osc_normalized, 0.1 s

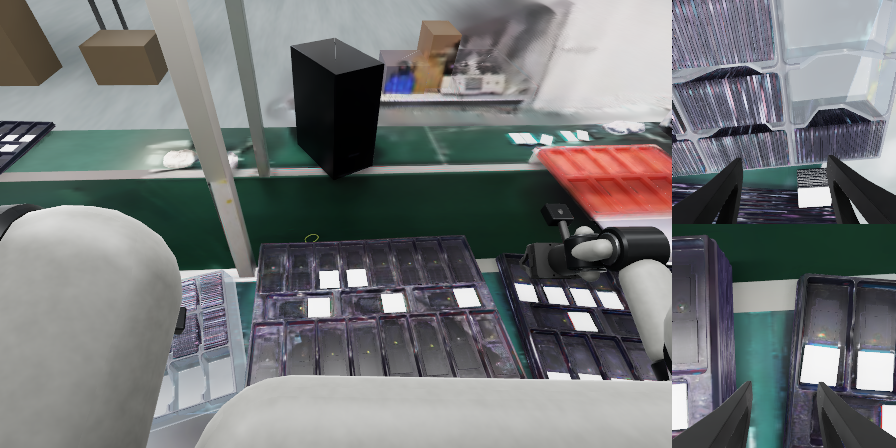R 491 -373 90, 52 1 -85, 1 -100 -1, 41. L 303 414 61, 0 9 -100, -98 -22 -2, 53. Base. Camera 62 56 656, 69 -1 -73, 1 -100 2

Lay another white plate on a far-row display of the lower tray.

[0.000, 0.000, 0.000, 0.000, 0.000, 0.000, 0.07, -0.057, 0.109, -0.001, 0.011, 0.007, 0.022, -0.16, 0.000, 0.000, 0.000]
